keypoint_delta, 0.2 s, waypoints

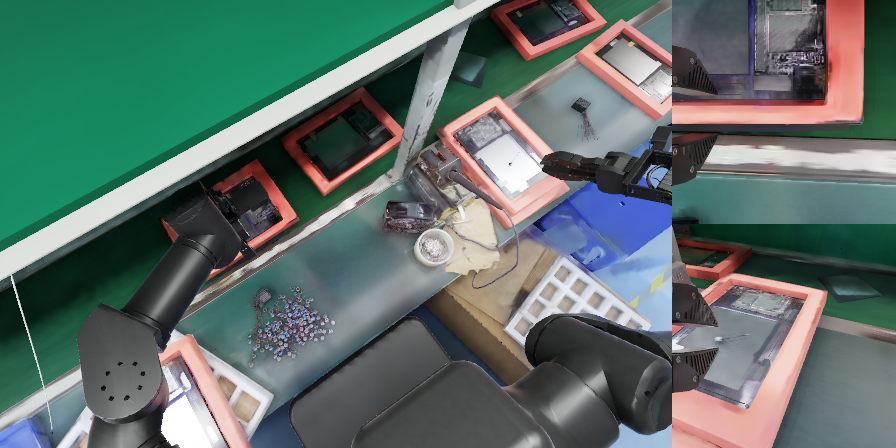R 537 815 433, -56 65 51, 54 76 -36, 20. L -232 887 239, 0 100 0, 58 0 -81, 37. Camera 924, 0 95 32, 100 0 0

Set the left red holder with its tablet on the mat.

R500500500502503497497496501 L500511498501501497496501505
